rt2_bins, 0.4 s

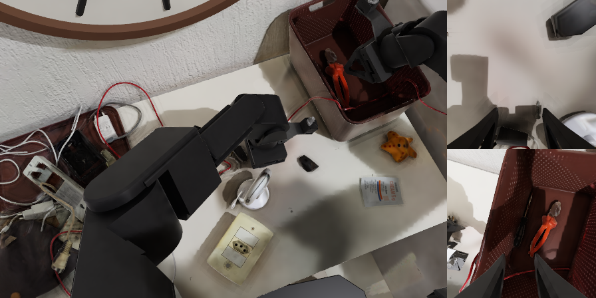R 629 -195 174, 37 33 -87, 49 -86 -12, 34. L 546 -3 19, 1 1 -100, -100 -6 -1, 51. Base. Camera 237 135 834, 38 -7 -92, -19 -98 0

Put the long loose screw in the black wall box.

0 128 128 128 128 128 128 166 127 127 128 127 130 128 121 128 128 128
